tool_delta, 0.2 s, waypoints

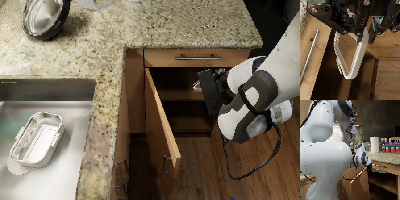R 244 667 584, -6 83 56, 26 55 -79, 17. Camera 624, 0 78 63, 100 0 0

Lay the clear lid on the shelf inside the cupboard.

R486517584490497500483
